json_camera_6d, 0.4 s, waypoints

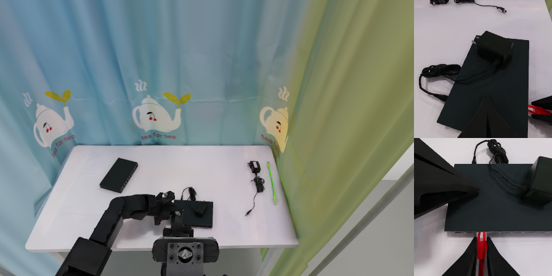R -95 333 916, 2 -3 100, 100 5 -1, 11. L -107 277 952, 80 24 55, 21 74 -64, 0. Camera 901, 3 -72 -70
{"right": {"position": [-0.095, 0.333, 0.916], "rotation": [0.052, -0.998, -0.026, 0.999, 0.053, -0.014], "gripper": 0.011}, "left": {"position": [-0.107, 0.277, 0.952], "rotation": [0.562, -0.624, -0.543, 0.209, 0.743, -0.636], "gripper": 0.000}}

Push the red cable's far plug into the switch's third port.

{"right": {"position": [-0.094, 0.335, 0.917], "rotation": [0.050, -0.998, -0.039, 0.999, 0.050, -0.019], "gripper": 0.026}, "left": {"position": [-0.116, 0.306, 0.959], "rotation": [0.598, -0.635, -0.489, 0.203, 0.710, -0.674], "gripper": 0.000}}
